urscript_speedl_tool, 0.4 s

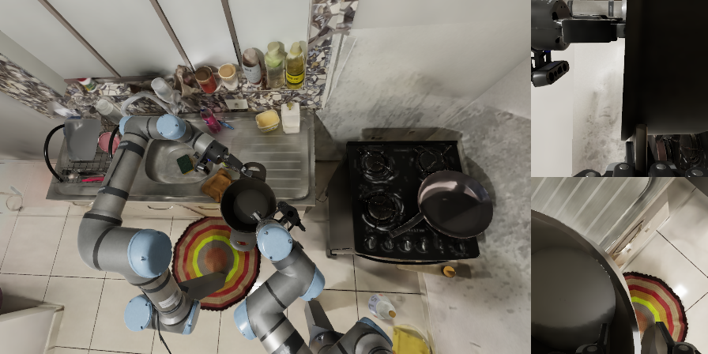R -85 849 81, -16 96 21, 64 27 -72, 40. L -143 815 261, 82 13 -55, -11 99 7, 9. Camera 1118, -10 95 29, 99 10 0

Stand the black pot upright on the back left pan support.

speedl(in_tool([-0.001, 0.000, -0.004, 0.00, 0.00, 0.00]), a=5) # right
rq_move(140) # right
speedl(in_tool([0.000, 0.000, 0.000, 0.00, 0.00, 0.00]), a=5) # left
rq_move(254) # left
